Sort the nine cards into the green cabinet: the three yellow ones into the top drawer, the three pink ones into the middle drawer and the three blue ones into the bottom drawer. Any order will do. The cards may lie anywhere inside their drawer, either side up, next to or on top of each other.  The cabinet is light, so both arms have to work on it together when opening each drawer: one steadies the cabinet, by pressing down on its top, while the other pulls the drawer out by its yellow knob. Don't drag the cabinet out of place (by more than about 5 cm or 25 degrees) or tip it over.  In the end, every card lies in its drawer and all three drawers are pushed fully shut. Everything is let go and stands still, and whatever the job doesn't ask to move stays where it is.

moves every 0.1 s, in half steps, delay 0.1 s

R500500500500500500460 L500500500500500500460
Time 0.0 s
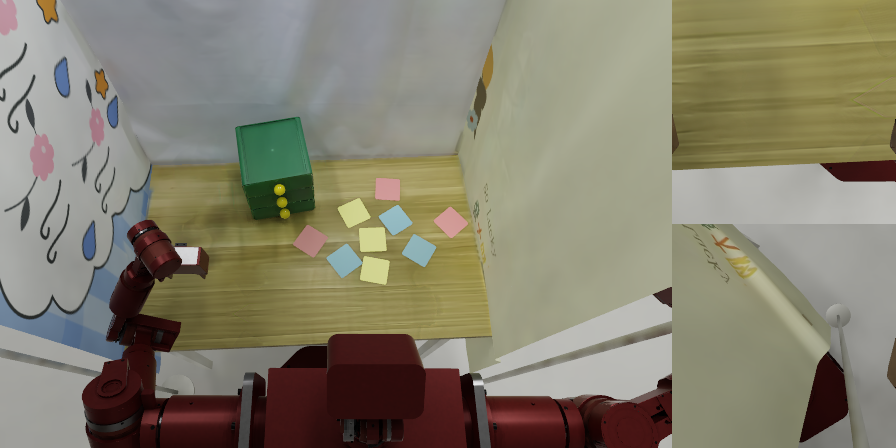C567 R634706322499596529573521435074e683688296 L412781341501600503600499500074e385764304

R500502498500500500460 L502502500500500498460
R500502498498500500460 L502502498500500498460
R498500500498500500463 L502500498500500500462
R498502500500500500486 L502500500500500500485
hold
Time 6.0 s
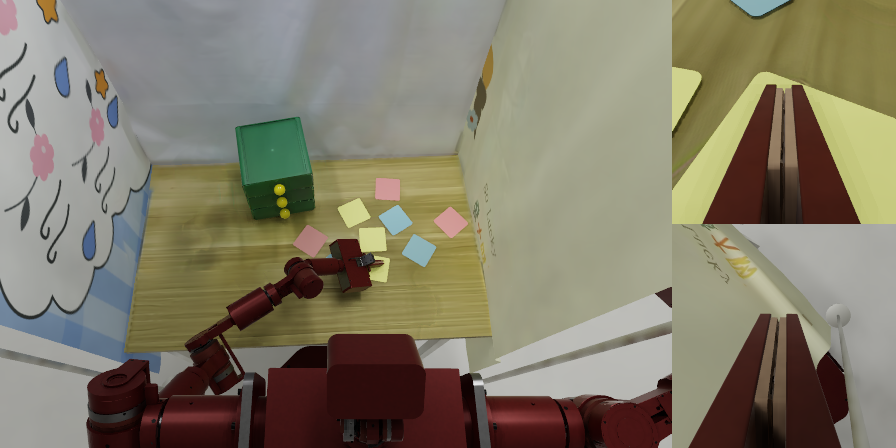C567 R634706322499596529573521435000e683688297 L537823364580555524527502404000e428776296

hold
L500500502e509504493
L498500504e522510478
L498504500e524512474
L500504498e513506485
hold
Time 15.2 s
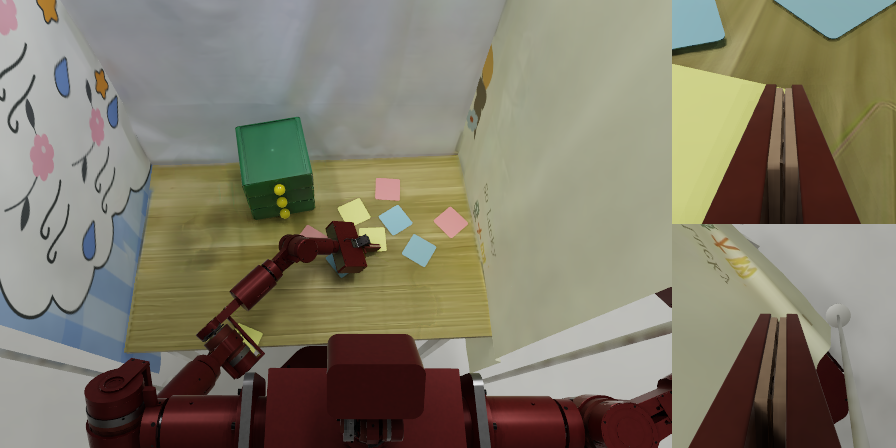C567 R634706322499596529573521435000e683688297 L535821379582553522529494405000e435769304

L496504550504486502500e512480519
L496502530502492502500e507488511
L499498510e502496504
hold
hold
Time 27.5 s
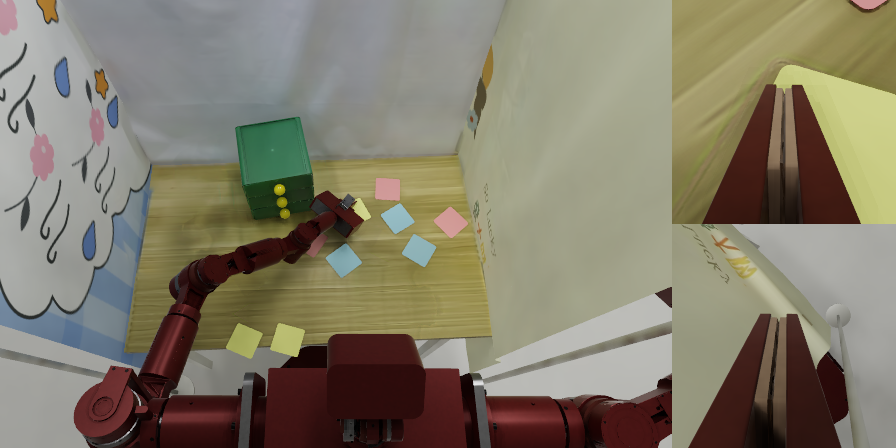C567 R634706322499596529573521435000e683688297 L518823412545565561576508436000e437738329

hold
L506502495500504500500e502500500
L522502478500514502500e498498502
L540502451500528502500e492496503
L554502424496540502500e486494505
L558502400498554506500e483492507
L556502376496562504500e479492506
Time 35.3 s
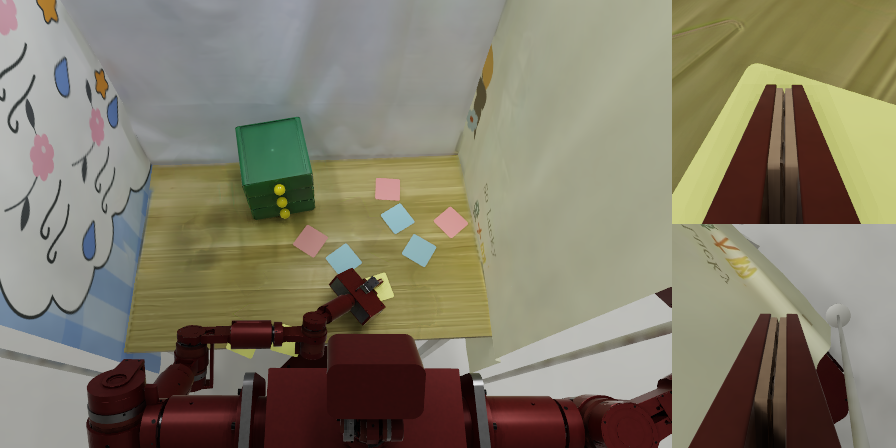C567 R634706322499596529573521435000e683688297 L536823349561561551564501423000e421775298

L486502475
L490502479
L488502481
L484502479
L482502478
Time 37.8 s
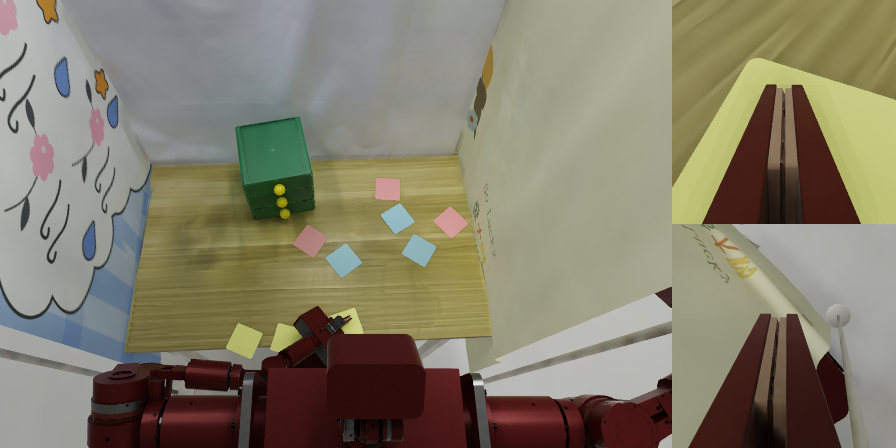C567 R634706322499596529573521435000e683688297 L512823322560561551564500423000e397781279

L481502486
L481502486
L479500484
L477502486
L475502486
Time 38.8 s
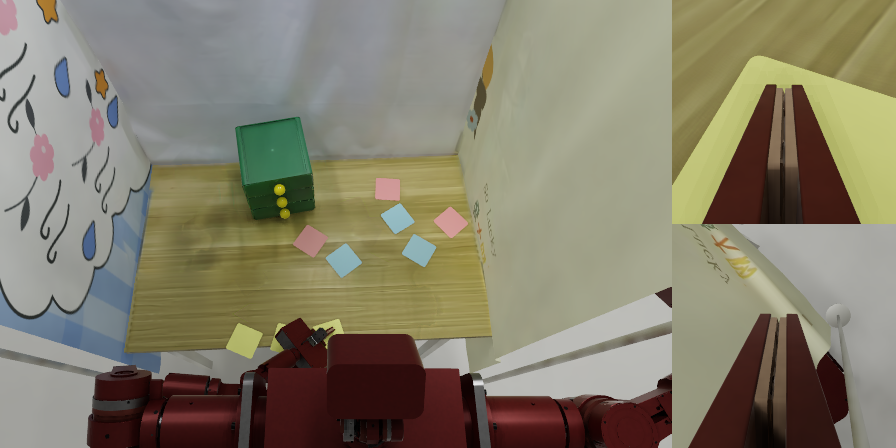C567 R634706322499596529573521435000e683688297 L501823315560561551564500423000e386779271

Le501504486
hold
L498476500
L500450500
L502452500500498500540
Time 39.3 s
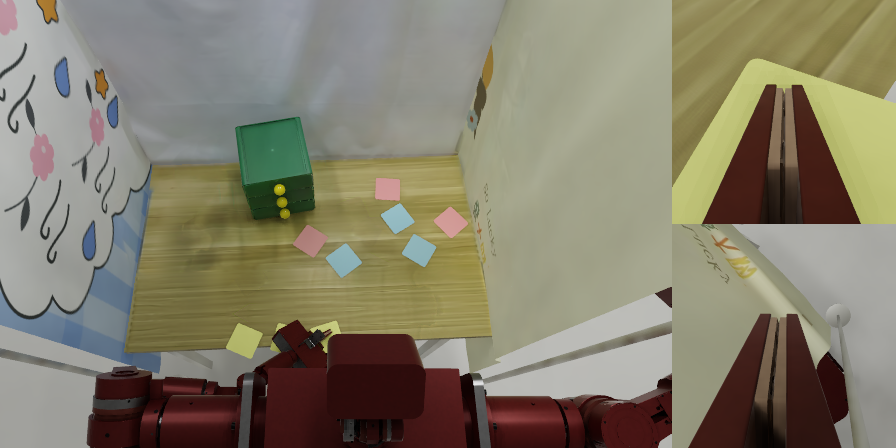C567 R634706322499596529573521435000e683688297 L500819314560562551565500424000e385779269

L500464500500498500540
L500480500500500500534
L500496502500500500516
Le501502488
Le501502488
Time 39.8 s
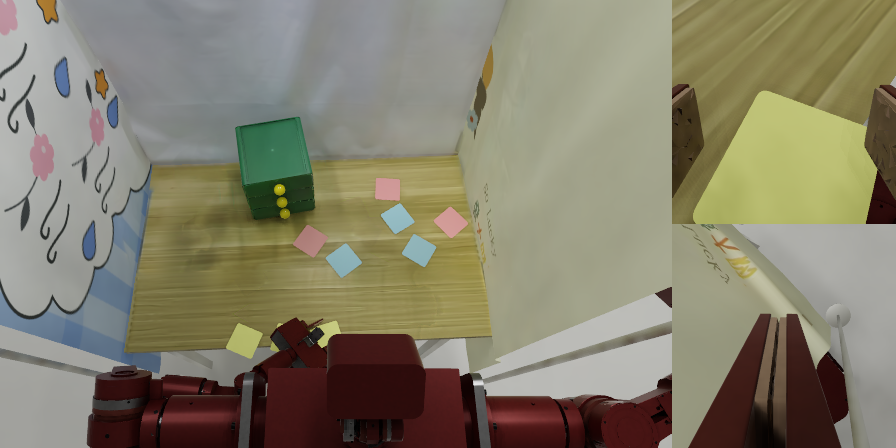C567 R634706322499596529573521435000e683688297 L499814315559562552565501424056e386779270

hold
hold
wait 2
R500502502e502502498
R496510506498500502500e504504494
R493524511496502504500e507510489
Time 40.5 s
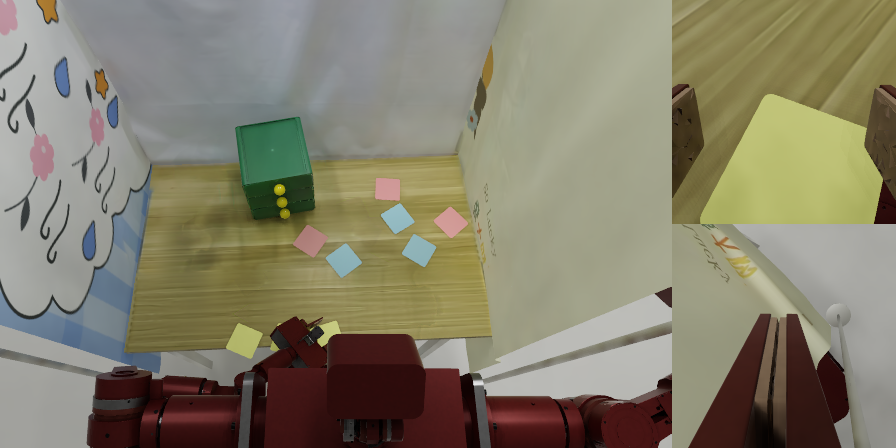C567 R634707323498596528573521435000e683689295 L500814314559562551565501424056e386779270

R493538517494504503500e512514481
R492550521492504505500e514516475
R492564525492506505500e516518471
R496576528490508505500e517518465
R502588526490506505500e517518459
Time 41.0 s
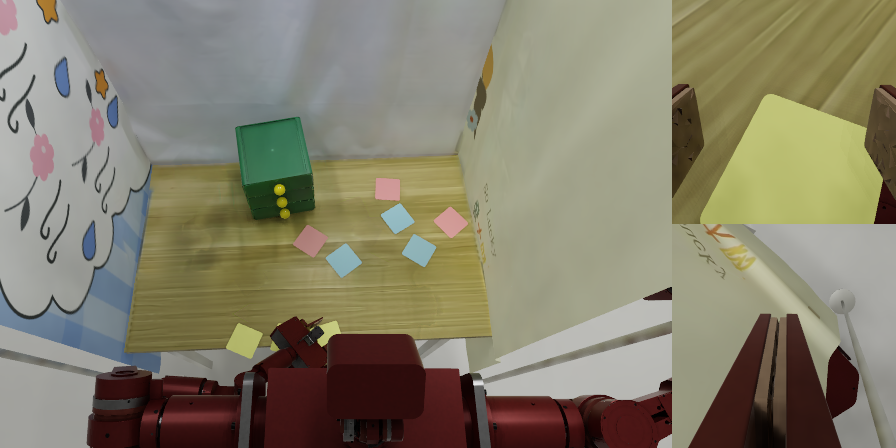C567 R631722329495598521569519430000e687693288 L500814314559562551565501424056e386779270

R510602523492508503500e520520451
R517614515492508503500e518518447
R524624504490506503500e517516443
R531630492490506501500e515512441
R536634479492504499500e513508439
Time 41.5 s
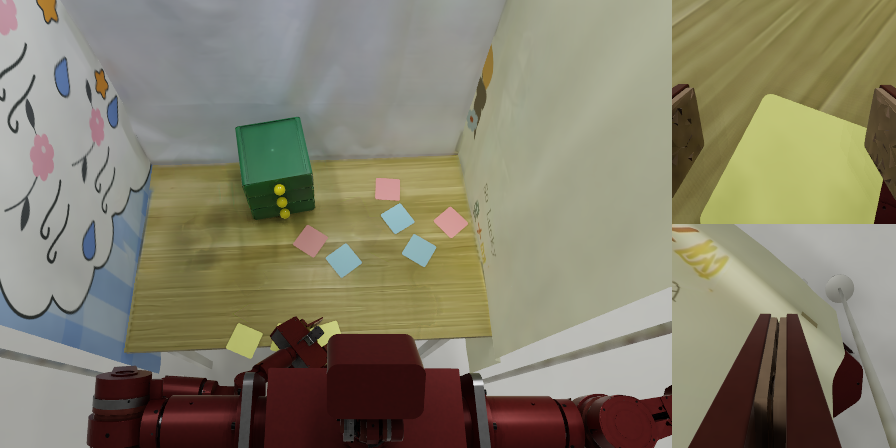C567 R636753332493599513565515425000e691697274 L500814314559562551565501424056e386779270

R541636461492504497500e511506435
R543634445492502497500e510502433
R542630427492498499500e506496432
R539622411492498499500e504492432
R534608400494496500500e501488436
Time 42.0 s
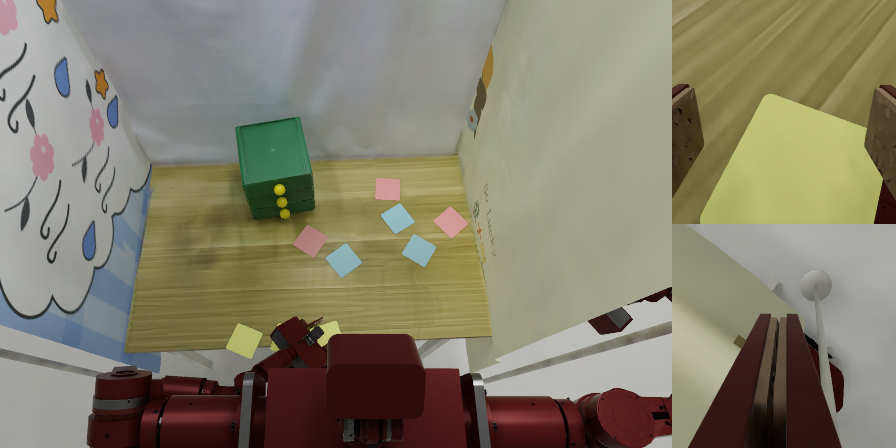C567 R647789316494600506564509424000e693697258 L500814314559562551565501424056e386779270

R527596392494494500500e499486440
R519582387492494501500e496486448
R513566393494494503500e494484451
R506552396496494504500e493482457
R500540404496494504500e493482463
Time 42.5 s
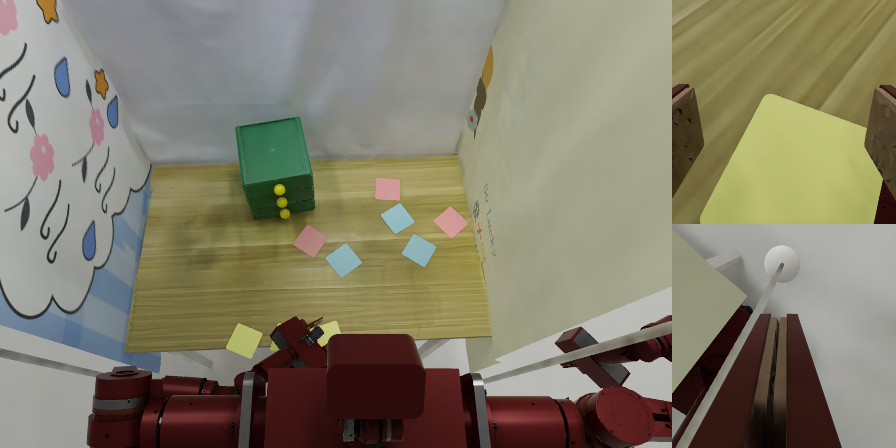C567 R652810287492600501569506428000e693693244 L500814314559562551565501424056e386779270

R497530415496496502500e494486471
R496520431496496502500e496488478
R496514450e495490484
R496508472500498502500e497494490
R499502490e498496496
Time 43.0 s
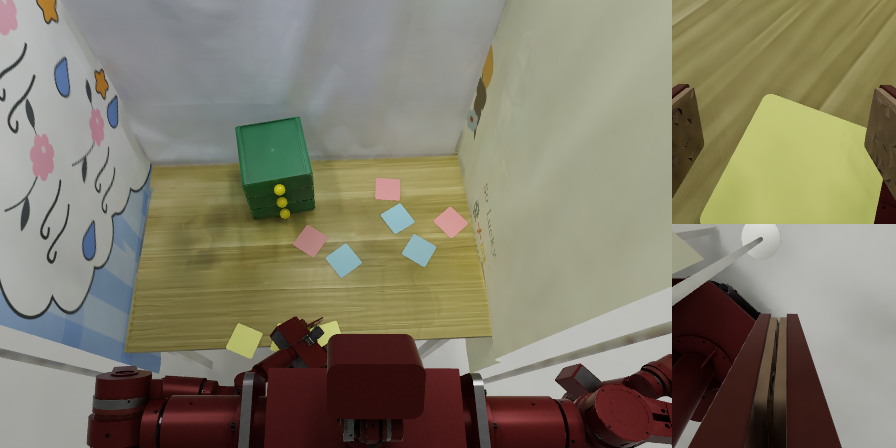C567 R651816271490599498572506430000e691690238 L500814314559562551565501424056e386779270

hold
hold
hold
hold
R502500498e498500494
R509500493508500499500e492496469
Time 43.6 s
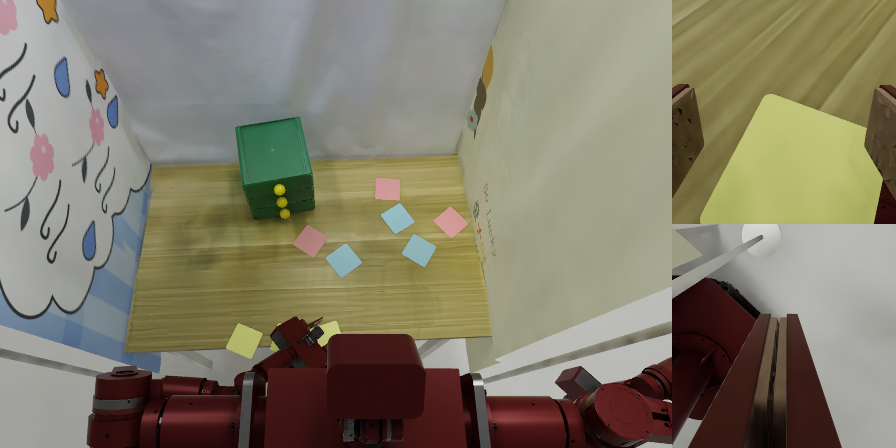C567 R651816271490599497572506431000e690690234 L500814314559562551565501424056e386779270

R515502487516500497500e481494434
R514506479522498496500e470502403
R496510478528498498500e453514382
R470514479534498501500e436530368
R435518489540498503500e421550363
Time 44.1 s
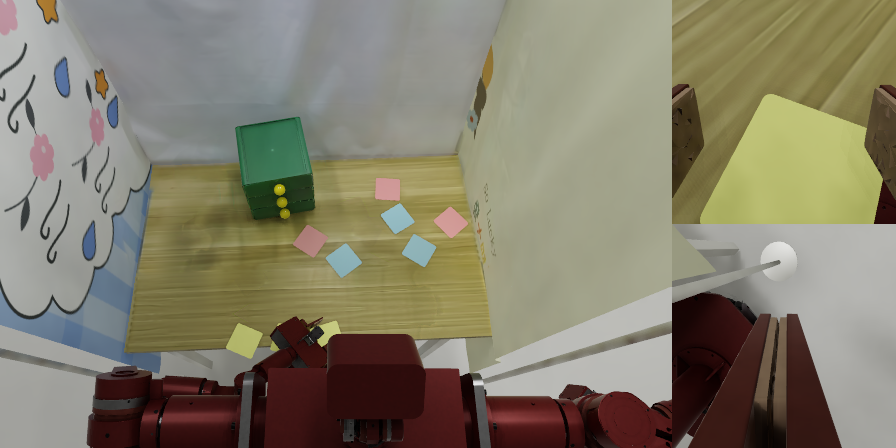C567 R650818265491597520574520436000e679694211 L500814314559562551565501424056e386779270

R395518506544496508500e404572370
R359512527547494512500e393590385
R329500552551494514500e385604404
R313478575553494514500e381610428
R312454589553494514500e385606453
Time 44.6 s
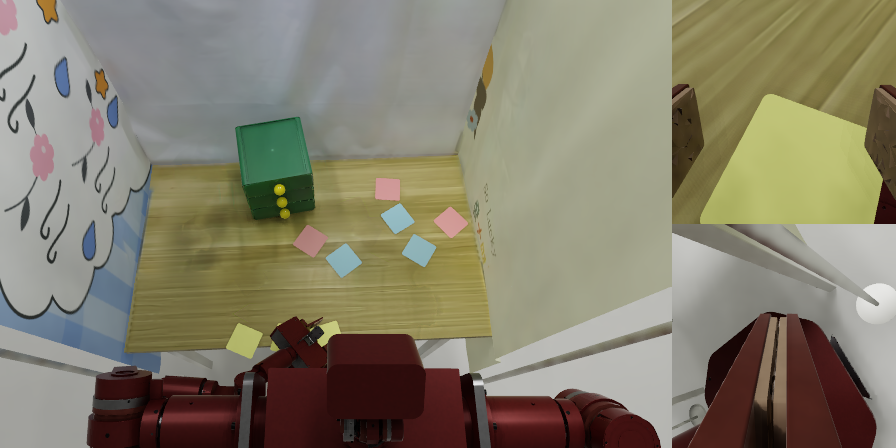C567 R611819274479577560574553457000e653715184 L500814314559562551565501424056e386779270

R328436590551494514500e396596471
R355428582545496512500e413580487
R394438564533500511500e434560497
R439460537519500508500e466536501
R477484514508500503500e488514501
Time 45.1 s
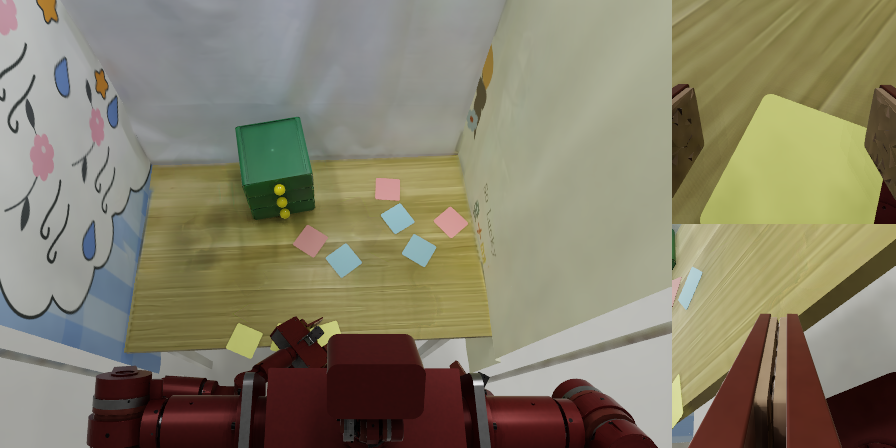C567 R577802293471549582569570483000e632733178 L500814314559562551565501424056e386779270

R494498503
hold
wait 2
R499502508e498508504
R502512524502502500500e487526509
R502520548506508500500e469552516
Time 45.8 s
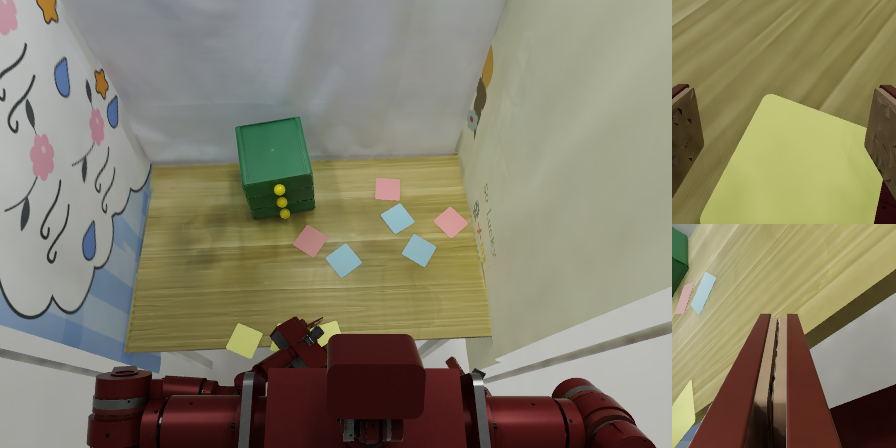C567 R577803295471547583569571483000e628739180 L500814314559562551565501424056e386779270

R500524574508510499500e450574526
R496526596510512501500e438592541
R491524616512514505500e429602558
R479514635513512509500e419608578
R464500650515510511500e412604597
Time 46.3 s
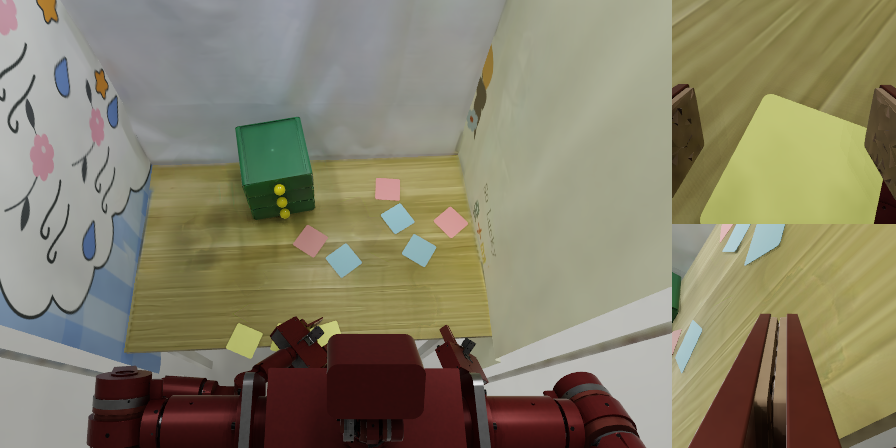C567 R575810323480539590566573483000e612760194 L500814314559562551565501424056e386779270

R447482658515510517500e404594615
R428462665514506521500e403580627
R412440663516500519500e405562637
R399416654516496521500e406542639
R390398642516492521500e413522635
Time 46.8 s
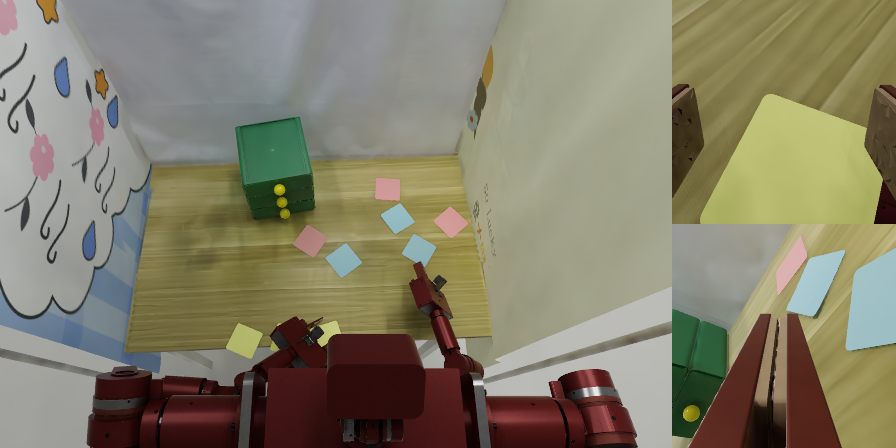C567 R555799365477523595551586492000e588779225 L500814314559562551565501424056e386779270

R386386623518488520500e420506626
R387382601516486519500e429492611
R395384580515486517500e438484593
R411398557513486511500e452480574
R433420537509488509500e466482551
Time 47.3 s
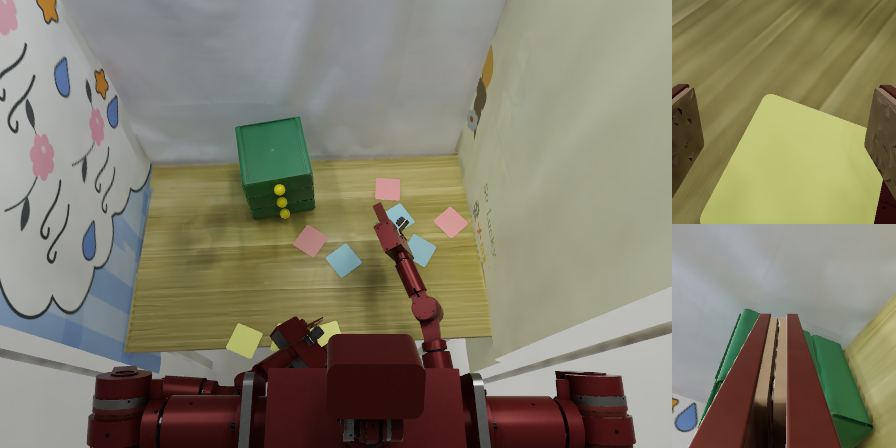C567 R526770390463505593537592510000e571780252 L500814314559562551565501424056e386779270

R462452519506494504500e480488528
R485482507e493496509
R496496502
hold
hold
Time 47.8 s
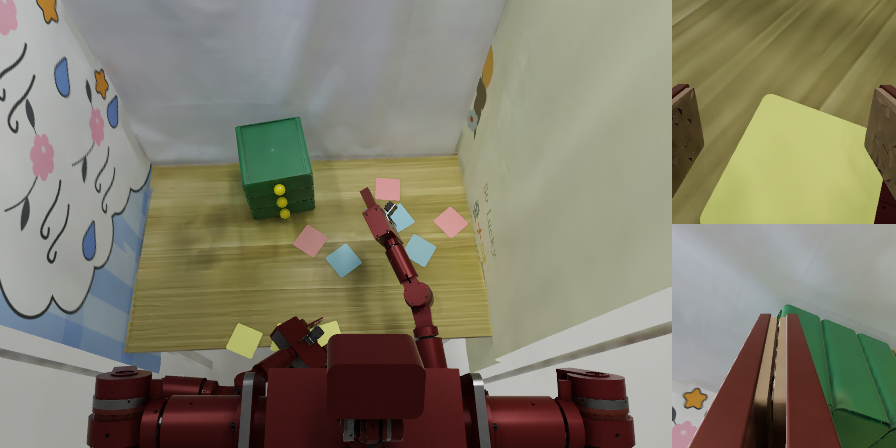C567 R522764393461502592535593513000e567777260 L500814314559562551565501424056e386779270

hold
R492500503500498498500e503502508
R470504518500490494500e504500530
R445508538501482488500e499494560
R424508550499478484500e499488584
R411504557498474480500e498478602
R407500559498470474500e497464612
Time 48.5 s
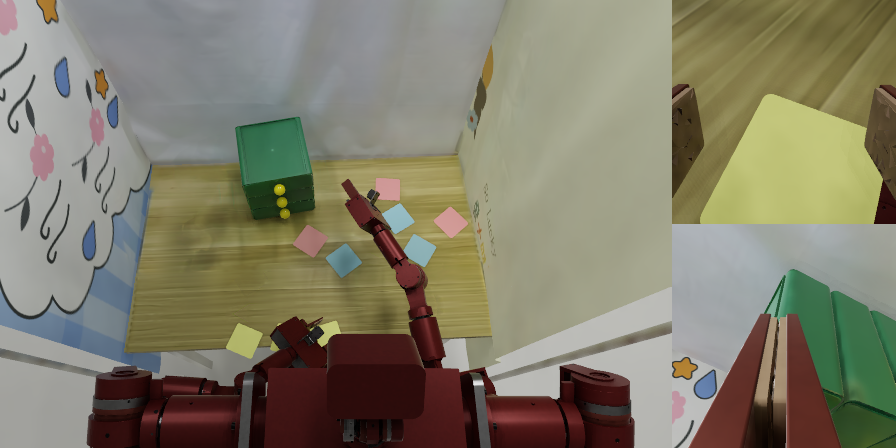C567 R505766403446509584544588519000e567774275 L500814314559562551565501424056e386779270

R409494555498468472500e497452614
R418490547498470472500e497442610
R429488538498472472500e498436600
R441486529498474474500e497432588
R458484523500480476500e496438570
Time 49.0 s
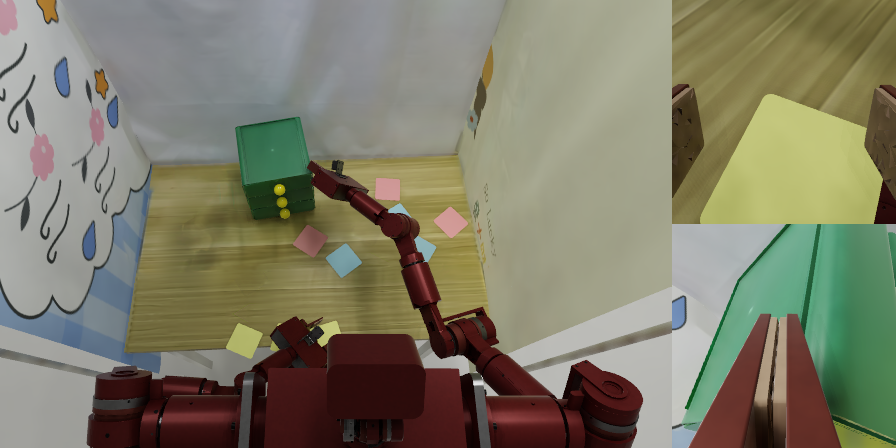C567 R484766414430528566559575530000e566761301 L500814314559562551565501424056e386779270

R473486514499486482500e498450550
R485490507499490490500e500470528
R496494504e499488512
hold
hold
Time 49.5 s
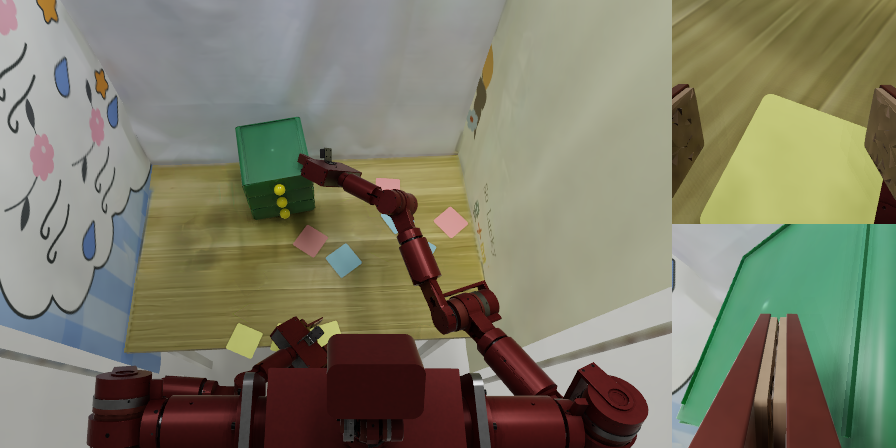C567 R480764416428535560563570535000e566752310 L500814314559562551565501424056e386779270

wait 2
R498512500e500502498
R496538502e502506496
R498542502e502506496
R500520500e502504498
hold
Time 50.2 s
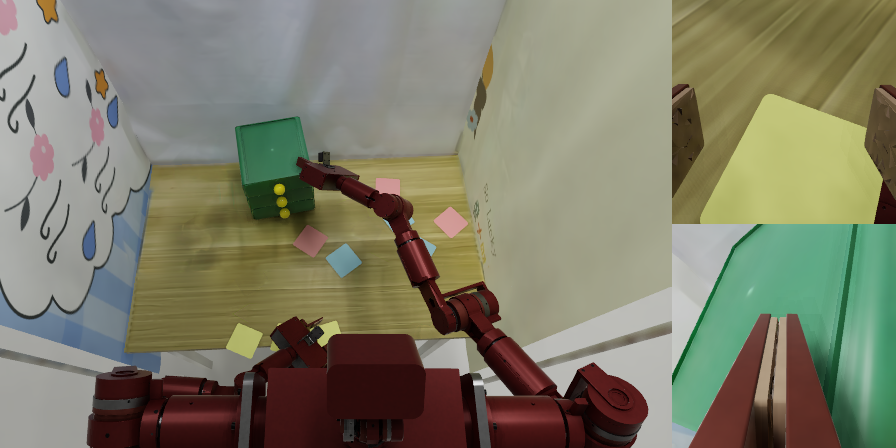C567 R479768417428534560562570536000e566752310 L500814314559562551565501424056e386779270

R500504498
R500504498
R500504498
hold
R500504498
R500504500
R500504500
R500504498 L496496530504494502500e507502507
R500504498 L483486607516472503500e532506525
R500504500 L462462692528444502500e560510547
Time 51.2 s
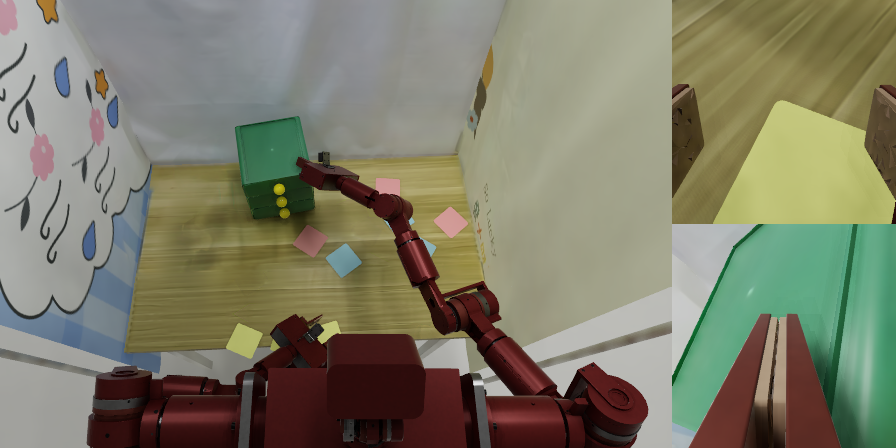C567 R479768416428534560562570535000e566753310 L498813324553561559572505431056e391780273

R500504498 L436424740536426497500e583508563
R500504498 L414390742539414489500e595500570
R500504498 L399370708539412485500e601492570
L403372655536424481500e591486560
R500504500 L422396600530440482500e573484546
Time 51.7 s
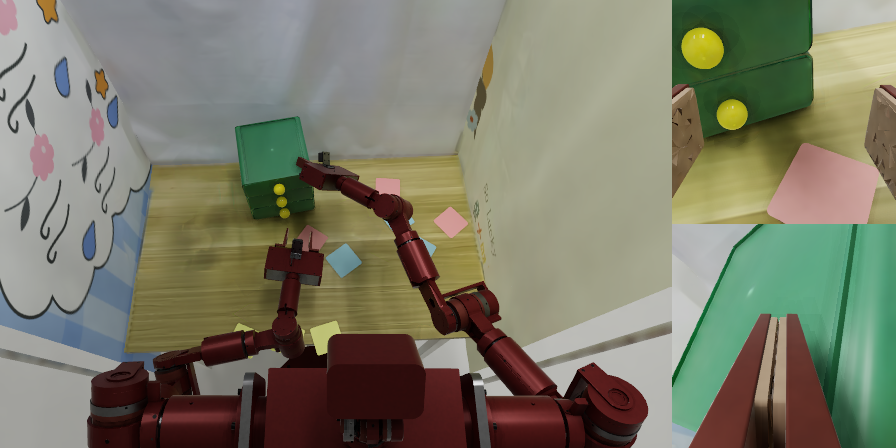C567 R479768416428534560562570535000e566753310 L474785382494530595600507504056e411780287

R500504500 L454438550517464489500e546488528
R500504498 L487476515506488497500e517496509
R500504498 L498494502
R500504498
R500504498
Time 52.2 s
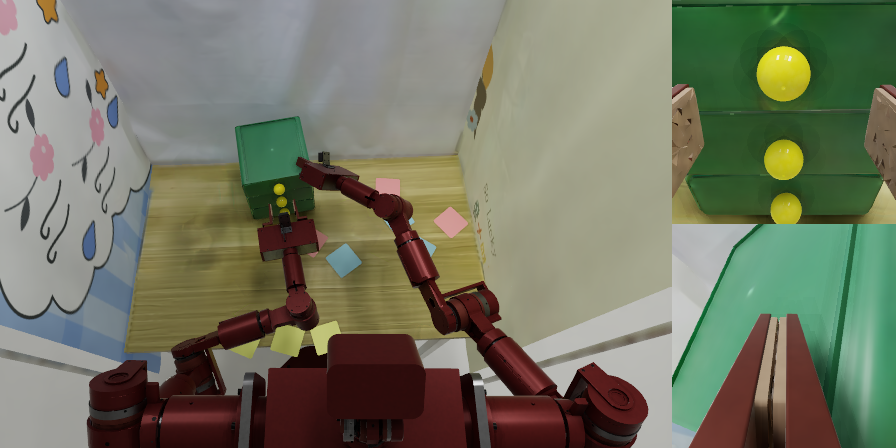C567 R479768416428534560562570535000e566753310 L468777389480523595598501521056e419778293

R500504498
R500504500
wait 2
R500504498
R500504498 L496510530e497494514
R500504498 L483524585e493480538
R500504498 L478524595e493476542
R500504498 L486508545e494488520
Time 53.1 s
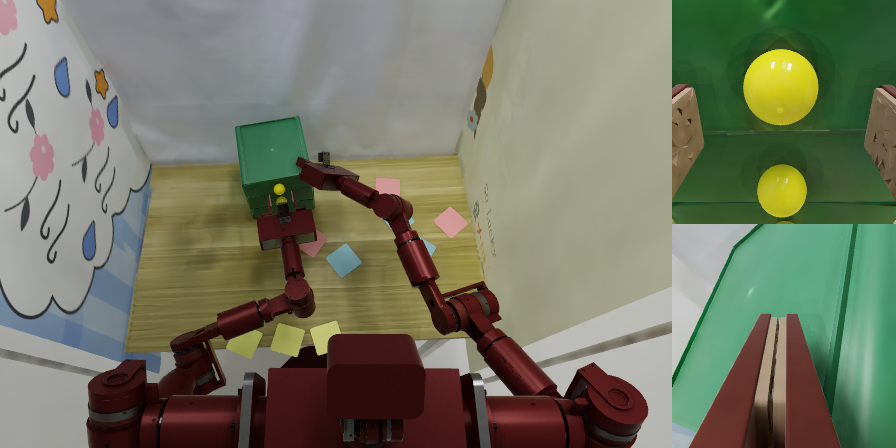C567 R479768417428534560562570535000e566753310 L465781402479523595598501521056e419776297

R500504498 L497498508
hold
R500504500
R500504500
hold
R500504498
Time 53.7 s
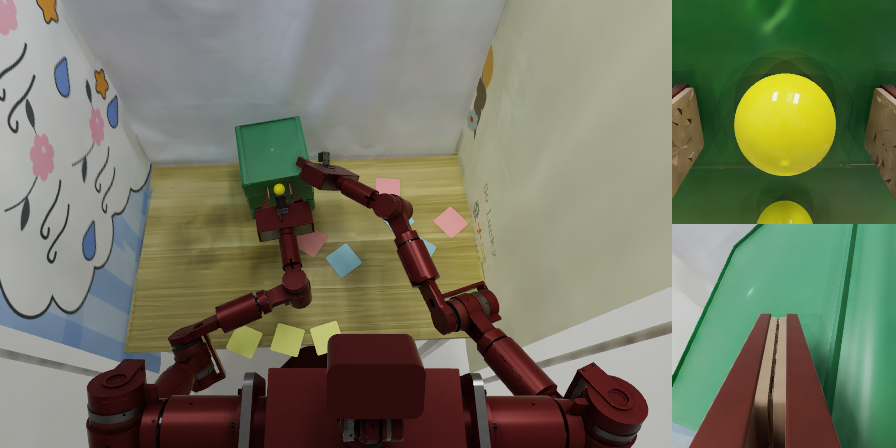C567 R479768417428534560562570535000e566753310 L465781403480523595598501521056e418775299

R500504498
hold
R500504498 L500500500500500500460
R500504498 L500500500500500500460
R500504498 L500500500500500500470
L500500500500500500470
R500504500 L500500500500500500470
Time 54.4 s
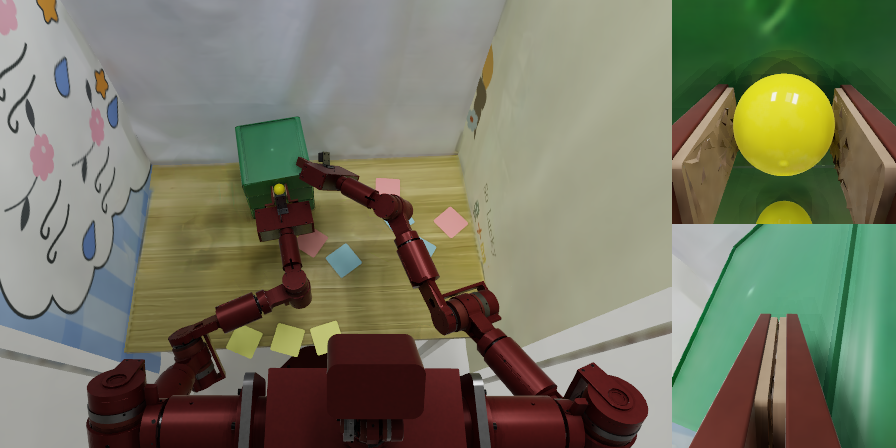C567 R479768416428534560562570535000e566753310 L465781403480523595598501521030e418775298

R500504500
R500504498
R500504498
R502504500
hold
R500504498
R500504498
hold
R500504498 L503500488
L506500476
R500504500 L506500474
R500504500 L504500474
L504500472
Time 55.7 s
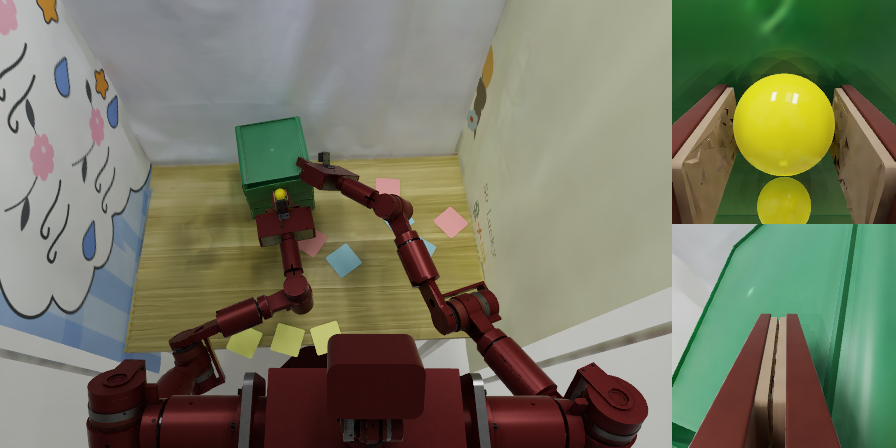C567 R479768416428534560562570535000e566753310 L466781398480523595598501521030e418776296

R500504498 L506500472
L506500472
R500504498 L503500482
R500504498 L501500484
R500504500 L504500476
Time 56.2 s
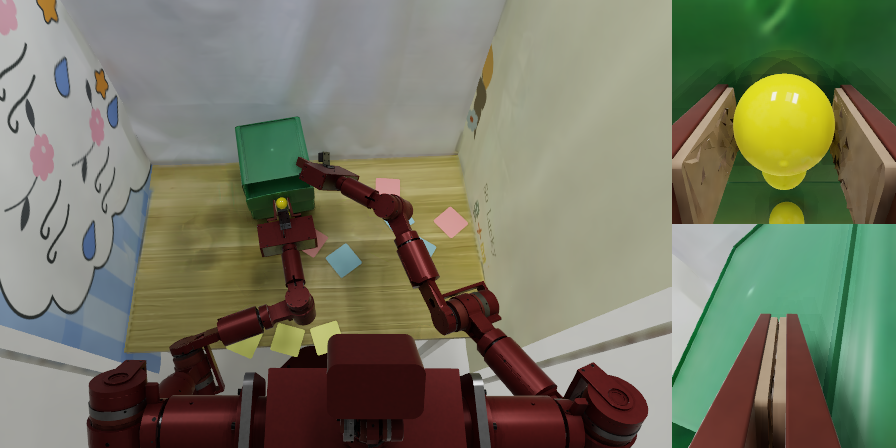C567 R479768416428534560562570535000e566753310 L467781392480523595598501521030e418778293

L506500472
R500504498 L506500472
R500504498 L504500474
R500504500 L504500474
R500504498 L504500472
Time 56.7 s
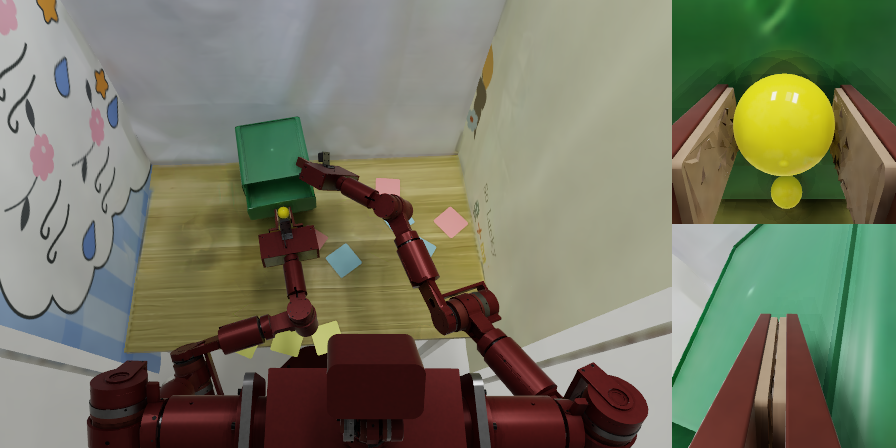C567 R479768416428534560562570535000e566753310 L469781385480523595598501520030e419780289

R500504498 L503500482
R502504500 L503500484
R500504498 L504500476
R500504498 L504500472
L504500472
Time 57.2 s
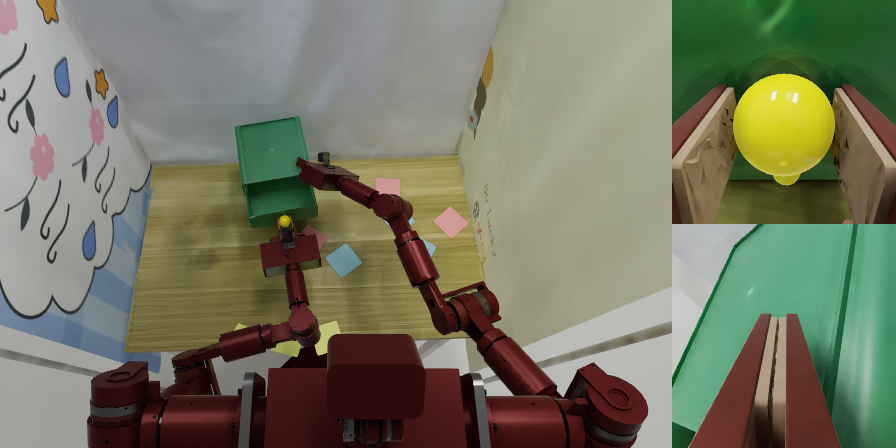C567 R479768416428534560562570535000e566753310 L470781378480523595598501520030e419781286

R500504500 L504500474
R500504500 L506500474
L506500472
R500504498 L503500482
R500504498 L500500494500500500520
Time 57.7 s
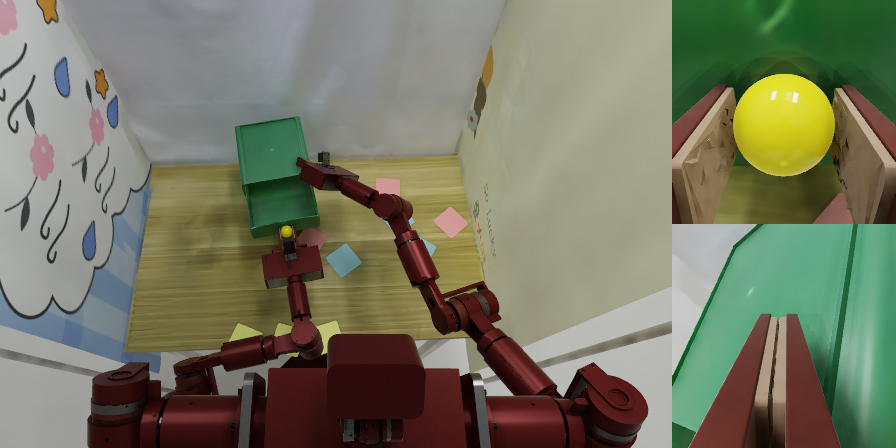C567 R479768416428534560562570535000e566753310 L472781372480523595598501521030e420782283

R502504500 L500500500500500500520
R500504500 L498500500500500500511
R500504498
R502504498
R500504498
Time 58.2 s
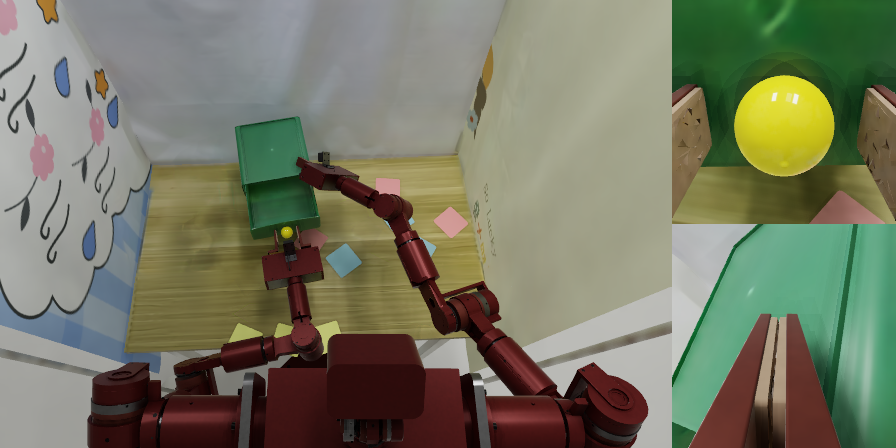C567 R479768416428534560562570535000e566753310 L472781372480523595598501520050e420783282

R500504500 L506472478
L510444457
R500504498 L490430455503510508500
R500504498 L467424459506520521500
L474460480503512514500
